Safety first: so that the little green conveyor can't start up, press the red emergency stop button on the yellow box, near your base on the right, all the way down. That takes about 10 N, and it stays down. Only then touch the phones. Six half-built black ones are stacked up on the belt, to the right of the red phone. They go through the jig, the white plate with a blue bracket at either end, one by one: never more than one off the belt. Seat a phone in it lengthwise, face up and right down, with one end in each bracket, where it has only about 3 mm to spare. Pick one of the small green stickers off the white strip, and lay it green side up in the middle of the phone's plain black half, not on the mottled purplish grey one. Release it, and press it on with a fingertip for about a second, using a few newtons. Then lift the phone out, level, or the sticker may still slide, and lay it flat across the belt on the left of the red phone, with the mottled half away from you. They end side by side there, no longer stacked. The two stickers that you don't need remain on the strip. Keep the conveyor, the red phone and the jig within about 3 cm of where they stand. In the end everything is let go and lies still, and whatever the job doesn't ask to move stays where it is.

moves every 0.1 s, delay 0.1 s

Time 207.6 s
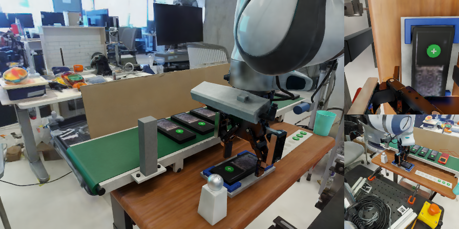C522 R540573348502600501440500580077e581418289

R496500507
R496497508
R495494508
R495493508
R495492507
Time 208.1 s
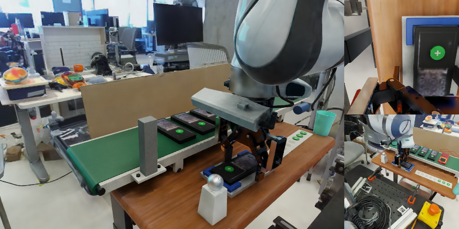C522 R540575348502600501440500580077e580419290

R496492507
R497493505
R499494503
R500496499
R500497497
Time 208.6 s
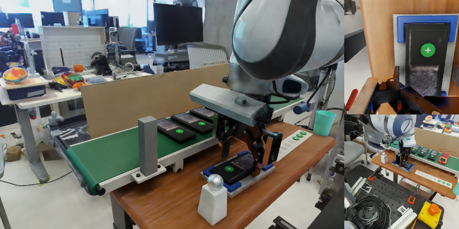C522 R539574351500600502440499580077e581419291

R500497496
R500497497
R501497498
R501498499
hold
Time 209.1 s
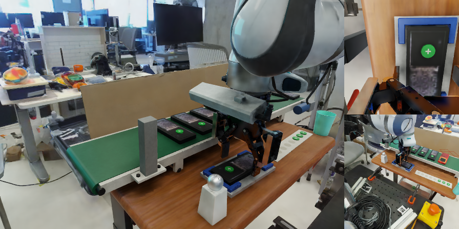C522 R538573350500600501440500580077e581419291

hold
R502501500
R502501500
R502501500
R502501500
R502501500
R502501500
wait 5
R500500501500499500460
